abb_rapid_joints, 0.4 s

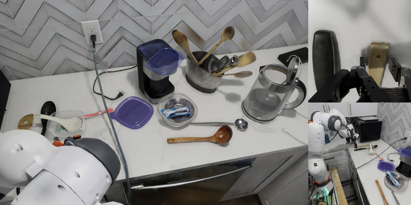R joints 8 16 33 -117 -29 138 66, 497 376 14, 21 -2 -98, 12 99 1, 42. Camera -1 -39 865, 59 -20 -78, -31 -95 0
MoveAbsJ [7.8,16.1,33.0,-117.5,-28.9,138.4,66.2], vmax, fine, tool0;
g_MoveTo 42.4;

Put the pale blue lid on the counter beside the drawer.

MoveAbsJ [5.8,6.6,34.3,-115.9,-18.0,130.4,56.3], vmax, fine, tool0;
g_MoveTo 42.3;
